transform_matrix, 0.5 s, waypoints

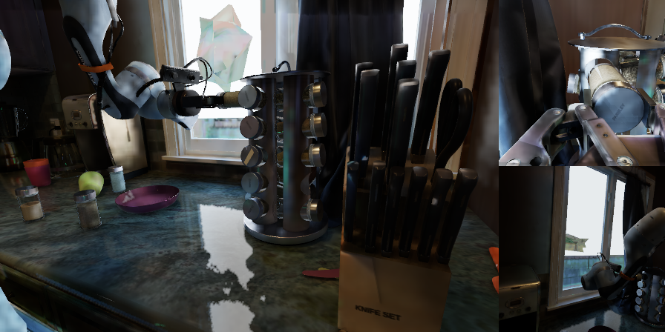R 517 -76 296, -12 -99 1, -99 12 0, 47. Camera -47 -405 278, 88 42 -24, 42 -91 -4
matrix: 0.004 -0.992 -0.124 0.517 0.011 0.124 -0.992 -0.076 1.000 0.003 0.011 0.296; gripper: 0.047

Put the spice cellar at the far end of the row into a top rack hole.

matrix: 0.004 -0.991 -0.133 0.517 0.011 0.133 -0.991 -0.105 1.000 0.003 0.011 0.294; gripper: 0.006
